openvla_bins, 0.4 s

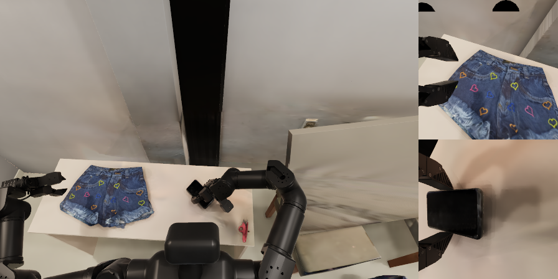R -53 290 1352, -35 22 91, -69 60 -41, 82. L -689 212 1177, 4 13 99, 24 96 -14, 40. Camera 1304, 1 -56 -83

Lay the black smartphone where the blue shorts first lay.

128 131 133 127 130 129 236 128 128 128 128 128 128 95
